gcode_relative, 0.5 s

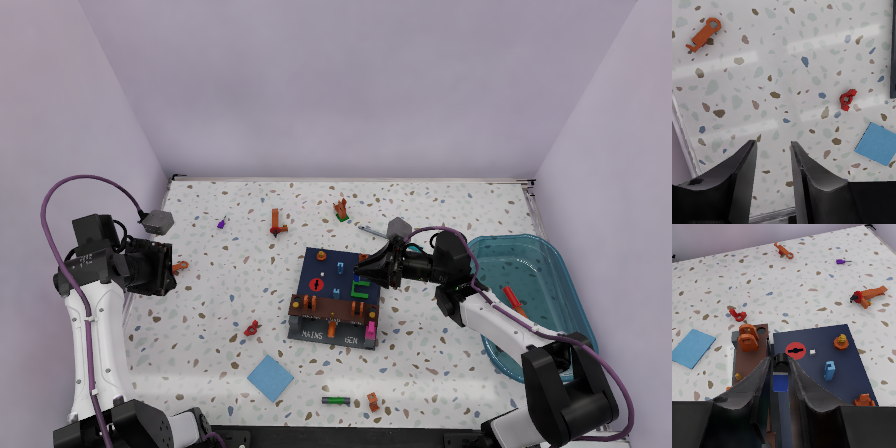R 328 -28 217, 22 97 -9, 97 -23 -7, 14. L 287 379 227, 56 -15 -82, -21 -98 4, 29. Camera -94 14 996, 56 1 -83, 1 -100 -1

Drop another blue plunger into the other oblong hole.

T1 G91 G1 X-25.4 Y-4.8 Z-20.1 A1.3 B-2.9 C2.3 S0.0
T2 G91 G1 X0.7 Y-1.0 Z0.3 A0.2 B-0.3 C-0.2 S29.3
